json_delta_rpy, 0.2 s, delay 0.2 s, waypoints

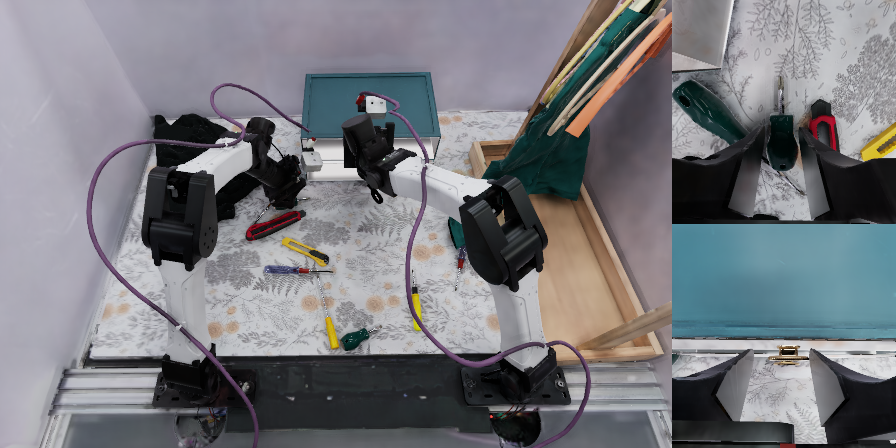R 514 -35 128, 88 -2 -48, -2 -100 0, 61. L 449 159 32, 16 -51 -84, -96 -30 0, 34. Camera -129 20 853, 52 2 -85, 0 -100 -3

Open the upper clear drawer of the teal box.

{"right": {"position": {"x": 0.4, "y": 0.3, "z": -0.2}, "rotation": {"roll": -0.1, "pitch": -0.3, "yaw": 0.2}, "grip": 0.73}, "left": {"position": {"x": 2.0, "y": -4.0, "z": -18.0}, "rotation": {"roll": 0.3, "pitch": -0.4, "yaw": 0.2}}}
